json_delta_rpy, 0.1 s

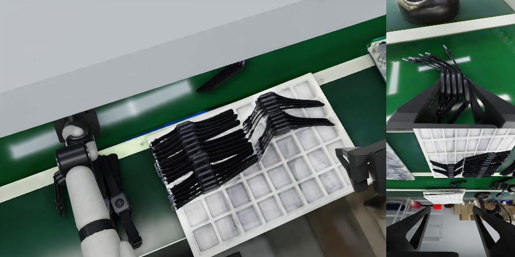R 281 -244 357, 58 0 -81, -2 100 -1, 89. L 649 234 22, 70 -13 -70, -17 -99 1, 50. Camera 225 71 891, 31 -11 -94, -34 -94 0

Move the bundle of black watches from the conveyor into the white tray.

{"left": {"position": {"x": -3.0, "y": -4.8, "z": 18.6}, "rotation": {"roll": 0.0, "pitch": -0.3, "yaw": -0.1}, "grip": 0.49}}
